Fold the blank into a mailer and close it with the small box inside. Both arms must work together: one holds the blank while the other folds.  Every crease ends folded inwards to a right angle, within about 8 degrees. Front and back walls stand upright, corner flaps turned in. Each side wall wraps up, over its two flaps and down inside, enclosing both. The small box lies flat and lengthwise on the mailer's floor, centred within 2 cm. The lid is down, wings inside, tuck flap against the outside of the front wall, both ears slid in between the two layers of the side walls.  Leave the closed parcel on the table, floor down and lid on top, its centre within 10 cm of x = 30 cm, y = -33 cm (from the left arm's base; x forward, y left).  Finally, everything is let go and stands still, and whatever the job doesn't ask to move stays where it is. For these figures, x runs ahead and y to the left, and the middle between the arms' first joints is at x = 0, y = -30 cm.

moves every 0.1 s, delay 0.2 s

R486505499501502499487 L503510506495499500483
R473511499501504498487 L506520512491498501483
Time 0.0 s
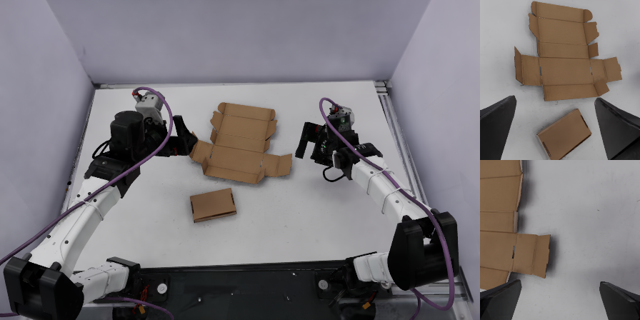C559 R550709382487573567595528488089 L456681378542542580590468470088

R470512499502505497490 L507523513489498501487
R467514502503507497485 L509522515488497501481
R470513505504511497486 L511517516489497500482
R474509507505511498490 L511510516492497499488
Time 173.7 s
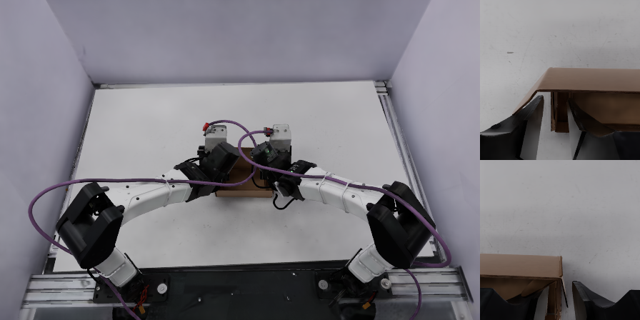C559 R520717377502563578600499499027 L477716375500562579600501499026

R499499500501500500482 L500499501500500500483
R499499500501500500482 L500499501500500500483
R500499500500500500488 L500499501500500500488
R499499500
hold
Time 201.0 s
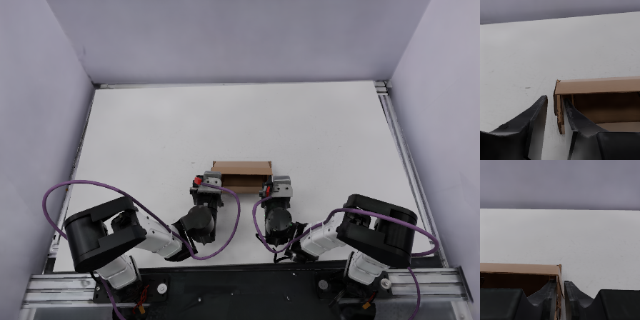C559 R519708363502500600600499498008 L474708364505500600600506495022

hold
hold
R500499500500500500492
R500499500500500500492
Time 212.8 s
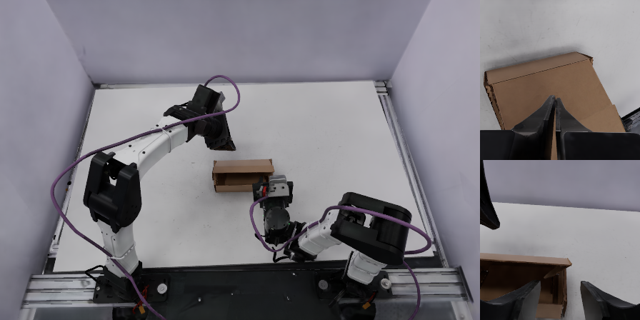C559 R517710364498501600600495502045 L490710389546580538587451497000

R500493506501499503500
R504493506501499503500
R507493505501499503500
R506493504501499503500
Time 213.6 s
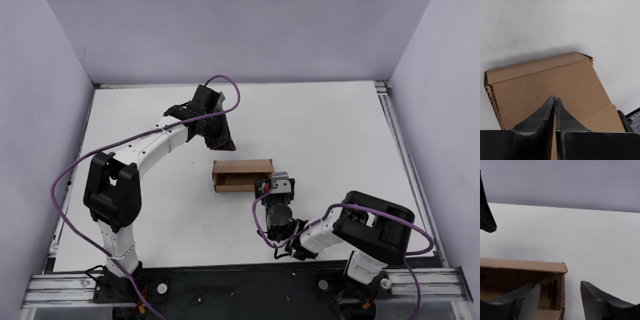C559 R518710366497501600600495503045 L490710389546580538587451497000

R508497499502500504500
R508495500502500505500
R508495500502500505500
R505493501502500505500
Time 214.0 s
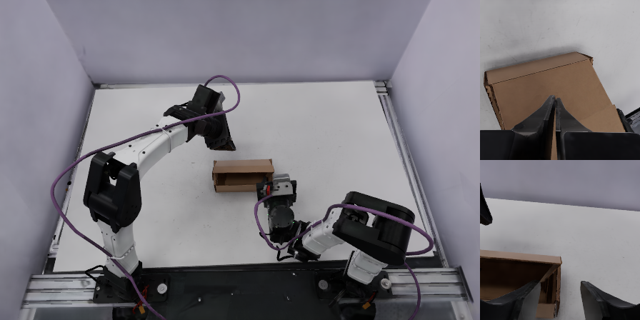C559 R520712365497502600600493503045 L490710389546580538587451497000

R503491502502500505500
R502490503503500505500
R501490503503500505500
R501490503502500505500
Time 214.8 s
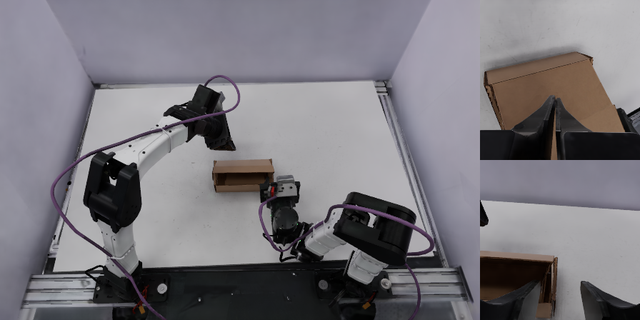C559 R522712365497501600600495503045 L490710389546580538587451497000

hold
hold
R499502500
R499502499
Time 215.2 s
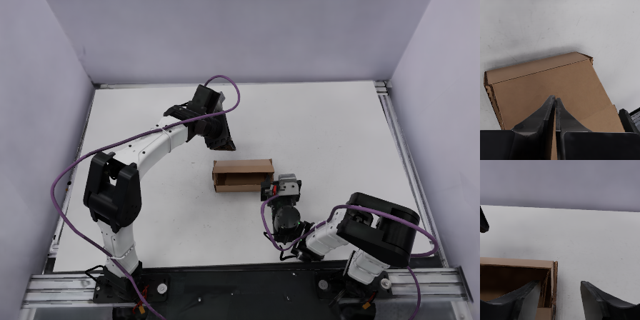C559 R522710365497500600600497503045 L490710389546580538587451497000

R499502499
hold
hold
hold
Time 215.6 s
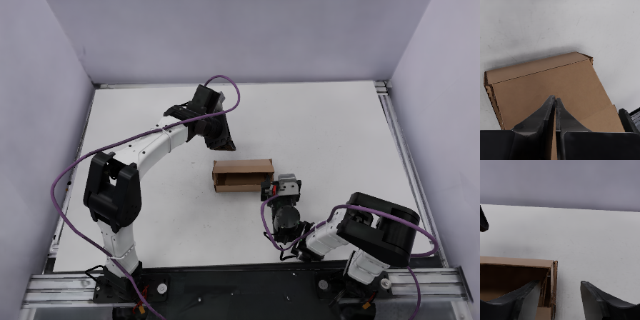C559 R522710365497500600600497503045 L490710389546580538587451497000

hold
hold
R498498501500500501487
R495496502500500501487
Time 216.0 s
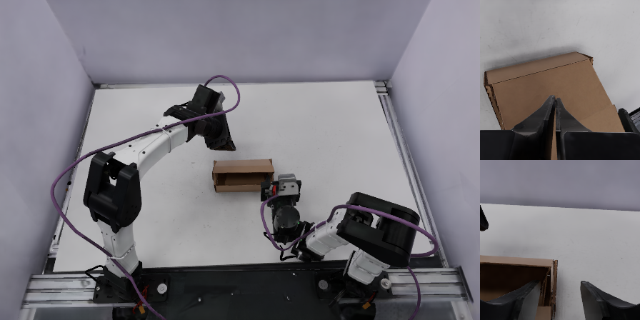C559 R522711365497501600600497503045 L490710389546580538587451497000

R492493503501500501476
R490490504501500501484
R490489504501500502489
R491491503
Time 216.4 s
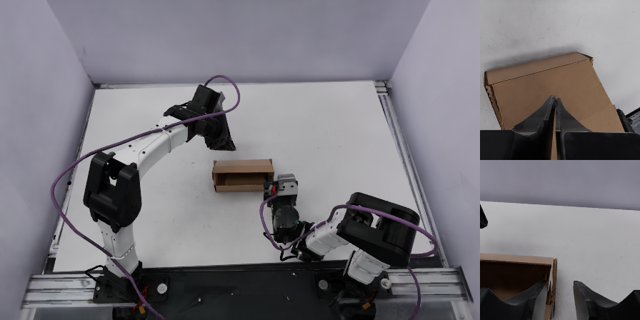C559 R522711365497501600600496503024 L490710389546580538587451497000

R494493501501500501491
R494492501501500502491
R494491501502500502493
R494491501
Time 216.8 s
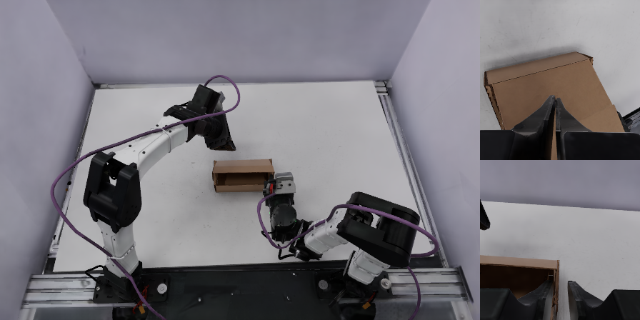C559 R521711366497502600600495503013 L490710389546580538587451497000

R495492501
R497494501
R499496500501500501491
R500497500501500501491
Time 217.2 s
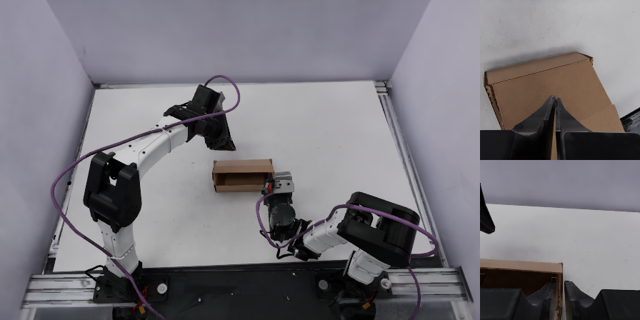C559 R519710366496501600600496504009 L490710389546580538587451497000

R500498500
R500498500
hold
hold
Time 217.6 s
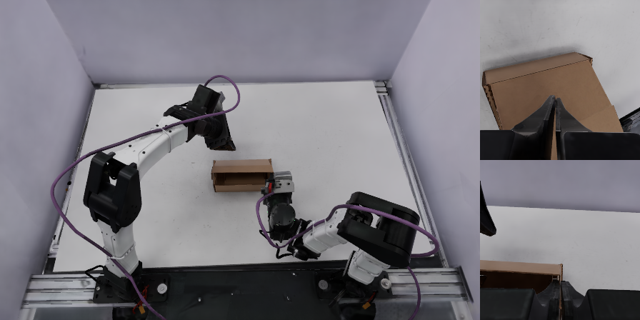C559 R519709366497501600600497504000 L490710389546580538587451497000

hold
hold
hold
hold
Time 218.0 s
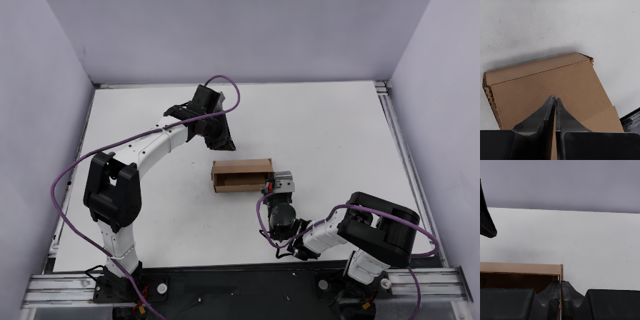C559 R519708366496500600600498504000 L490710389546580538587451497000

R501501500500500499521
R501501500500500499521
R501501500500500499518
R501502500
R501502500
R501503500
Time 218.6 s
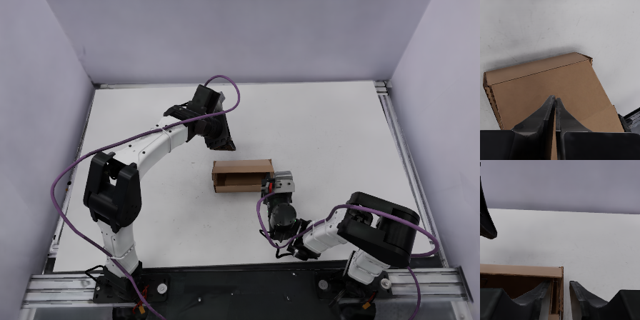C559 R519708366496499600600498503020 L490710389546580538587451497000

R500502500
R500502500499500499522
R501503500499500499522
R500502500499500499515
R500502500
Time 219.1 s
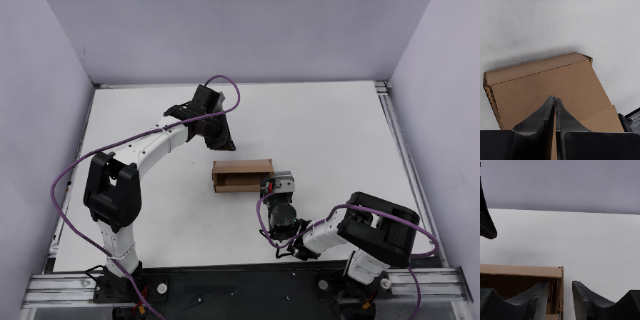C559 R519708366496499600600498503034 L490710389546580538587451497000

R500502500
hold
hold
hold
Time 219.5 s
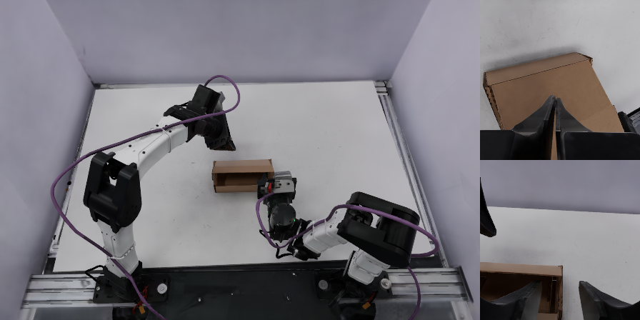C559 R519709366496500600600496504042 L490710389546580538587451497000

hold
R500498495
R501498489
R501498484
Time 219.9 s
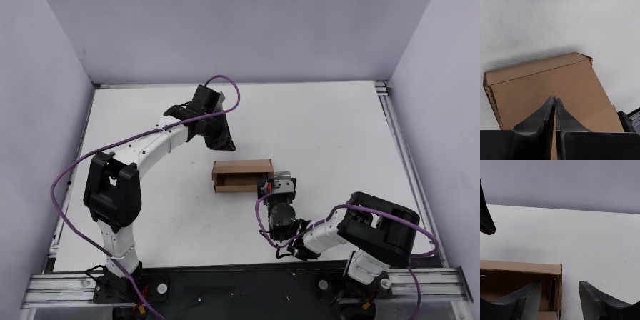C559 R519709366496501600600495504042 L490710389546580538587451497000

R504501481
R507505486
R509506487
R508505489
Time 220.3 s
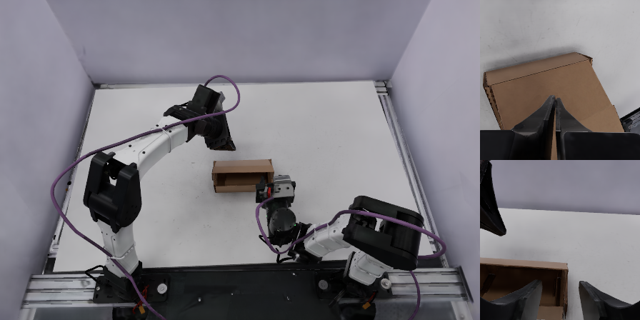C559 R517707362494499600600498506042 L490710389546580538587451497000

R508505487
R507505491
R508505491
R507505491
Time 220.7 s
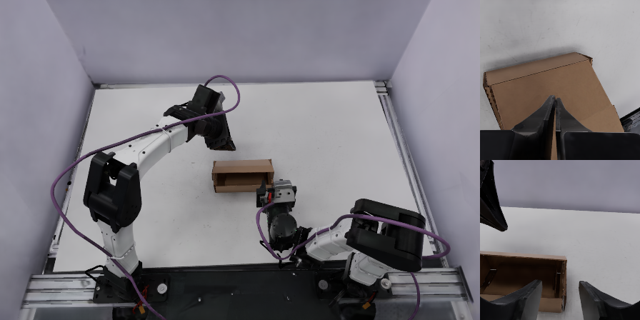C559 R518707359495500600600497505042 L490710389546580538587451497000

R507505489
R507505489
R507505492
R507504495
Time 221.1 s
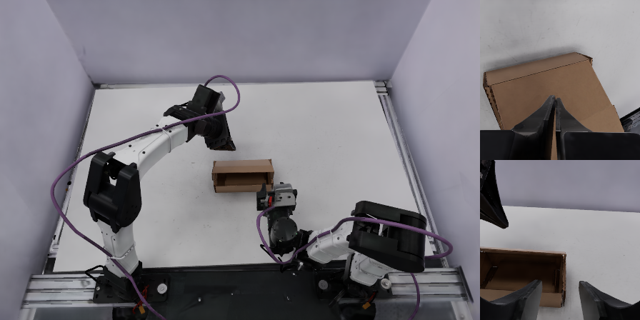C559 R518707357495500600600497505042 L490710389546580538587451497000

R507505497
R506505498
R506505498
R506505498
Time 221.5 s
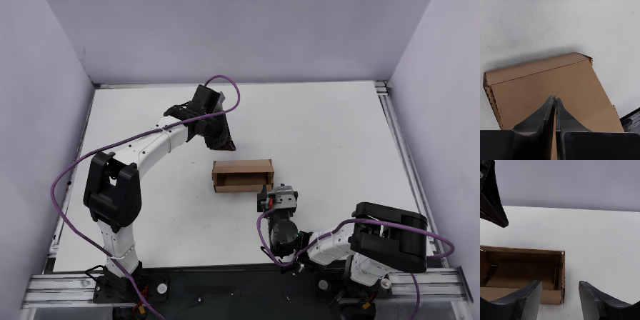C559 R518707356496500600600497504042 L490710389546580538587451497000

R505504498
R502501499
hold
hold
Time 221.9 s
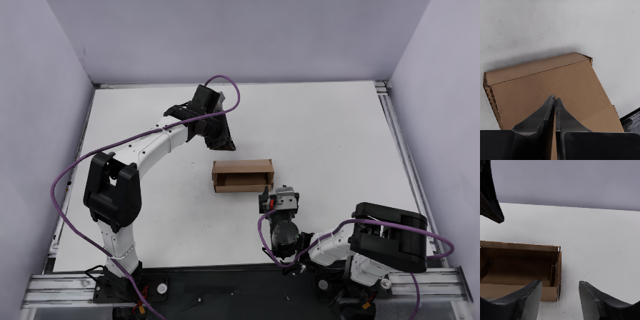C559 R520709355496500600600496504042 L490710389546580538587451497000

hold
R499499504
R499500509500499499500
R499500513500498498500
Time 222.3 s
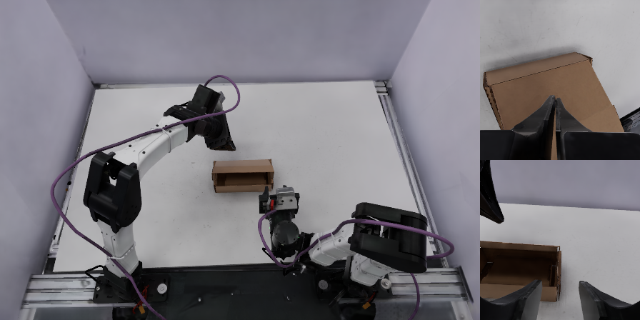C559 R520708355497500600600496503042 L490710389546580538587451497000

R498499516500497498500
R496499518500496497500
R493499518500495496500
R492499517500495496500
R491499516500495495500
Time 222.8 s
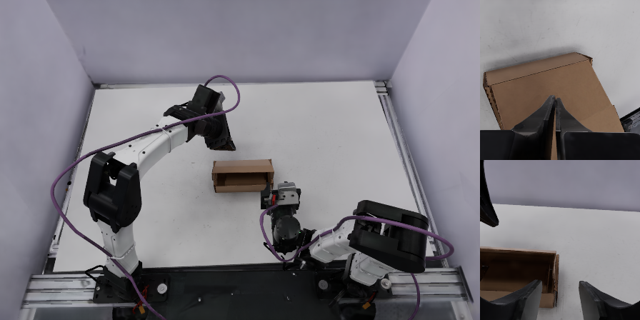C559 R521708359497500600600496503042 L490710389546580538587451497000

R490499514500495495500
R490499514500496495500
R490500514500496495500
R491500515500496494500
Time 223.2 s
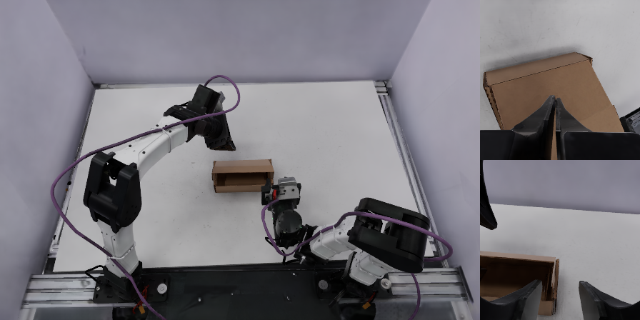C559 R521708362494500600600495506042 L490710389546580538587451497000

R492500513500497495500
R492499510500497496500
R492499507500498497500
R493499507500498497482
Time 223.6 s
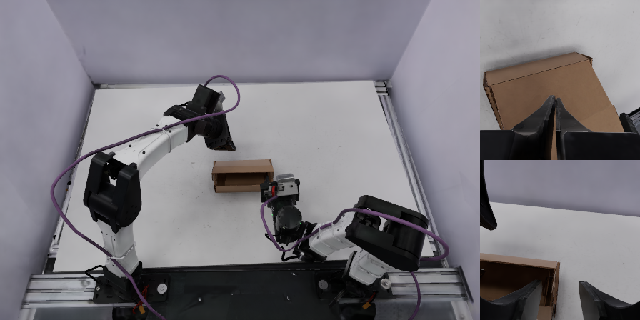C559 R521709364492500600599493508042 L490710389546580538587451497000

R494499507500499497482
R494499507500499497487
R495499506500499497500
R497501503
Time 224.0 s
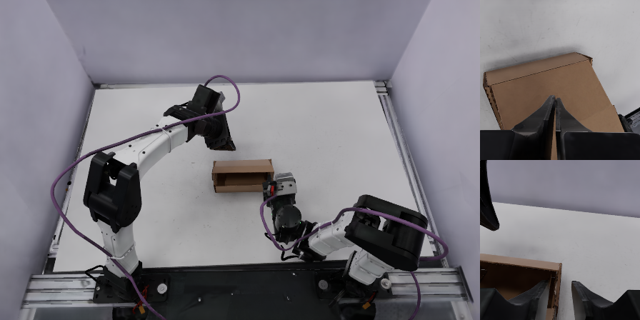C559 R520708365491500600599493509025 L490710389546580538587451497000

hold
R500501500500500499485
R501500500500500500485
R501499500500501500489
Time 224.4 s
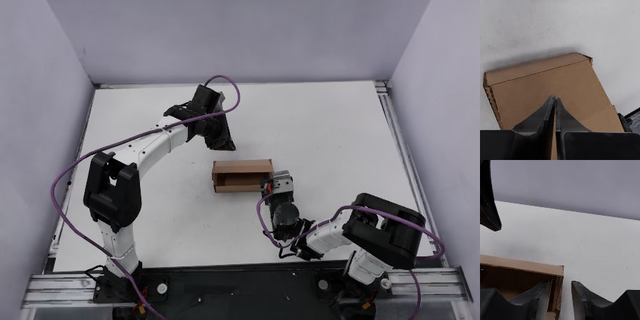C559 R519709366490501599599490510022 L490710389546580538587451497000

hold
hold
hold
R501499500500500501491
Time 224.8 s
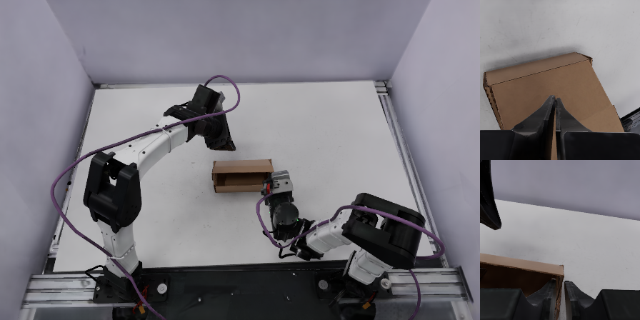C559 R519709366490501599599489510009 L490710389546580538587451497000

R500499500500500501491
hold
hold
hold
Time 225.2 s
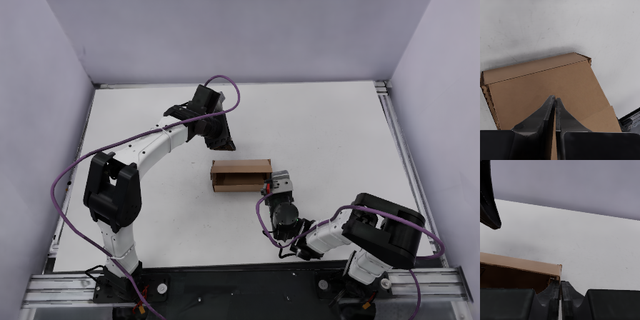C559 R519709366490501599599489510000 L490710389546580538587451497000

hold
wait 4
R500498500500500501515
R500498500501500501515
R500498500501500501513
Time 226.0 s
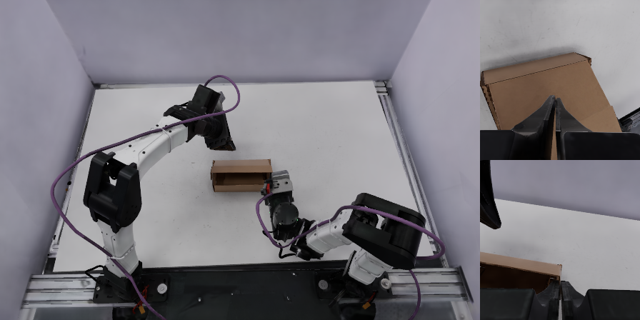C559 R519709366490501599599489510001 L490710389546580538587451497000

hold
hold
hold
hold
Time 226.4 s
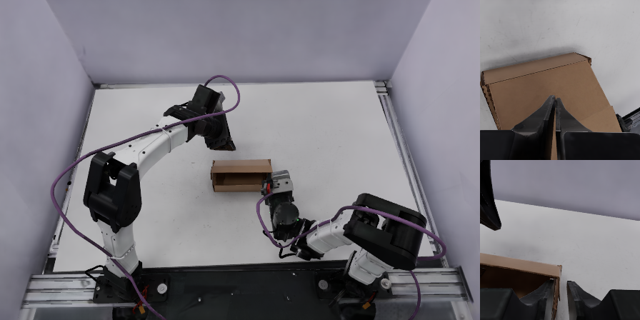C559 R519708366490501599599490510014 L490710389546580538587451497000

R501502500500500500516
R501503500499500499516
R501503500499500499511
R501504500
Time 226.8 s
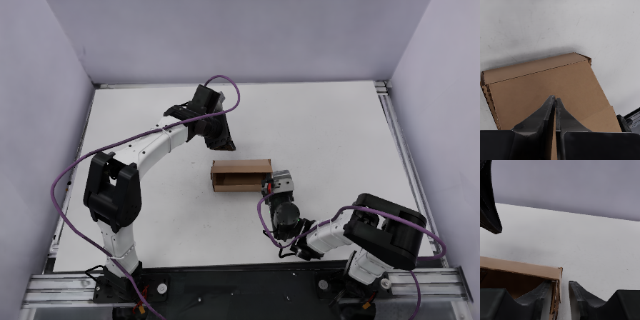C559 R519708366490500600599491510024 L490710389546580538587451497000

R501504500
R501504499
R501504499
R500504499
R500503499
R500503499
hold
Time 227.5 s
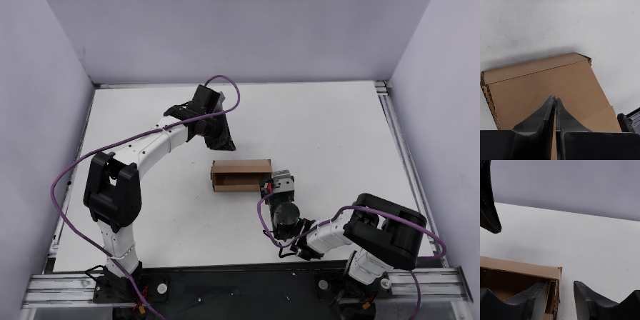C559 R519708366490500600599491510030 L490710389546580538587451497000

hold
hold
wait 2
R499501499500505505490
R499501498500510510490
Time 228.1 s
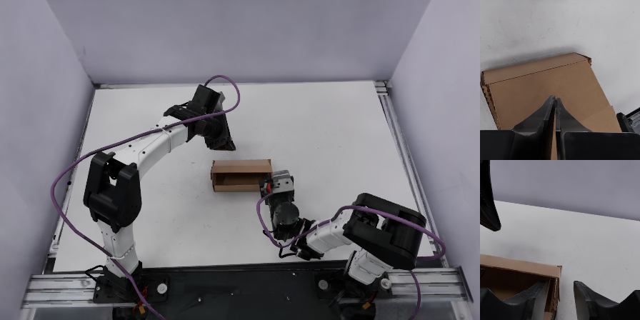C559 R519708366490501600599490510030 L490710389546580538587451497000

R499500499500510510493
R497493500502507510500
R497488501503504508488
R497489501503503506488
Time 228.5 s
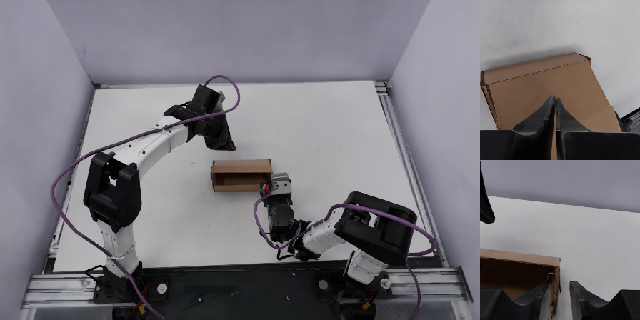C559 R519712366496503600600492505021 L490710389546580538587451497000

R496490501502502505492
R495490501502501505500
R495491501502500504500
R497493500501500503500
